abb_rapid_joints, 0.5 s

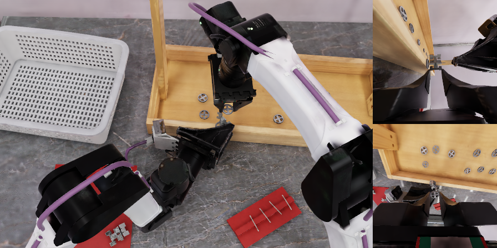R joints 29 129 129 -75 7 23, 405 -76 136, 28 4 -96, 11 -99 -1, 24. L joints -50 132 49 82 -23 -89, 372 -76 74, 90 -44 -3, 2 -2 100, 31. Camera -23 -3 841, 47 2 -88, 3 -100 0
T_ROB_R: MoveAbsJ [29.1,129.5,129.2,-74.9,7.1,23.2], vmax, fine, tool0;
T_ROB_R: g_MoveTo 24.2;
T_ROB_L: MoveAbsJ [-49.6,132.0,49.2,81.8,-23.2,-89.4], vmax, fine, tool0;
T_ROB_L: g_MoveTo 30.8;

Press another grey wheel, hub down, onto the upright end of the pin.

T_ROB_R: MoveAbsJ [31.1,129.8,129.6,-74.9,9.2,25.5], vmax, fine, tool0;
T_ROB_R: g_MoveTo 0.0;
T_ROB_L: g_MoveTo 0.0;
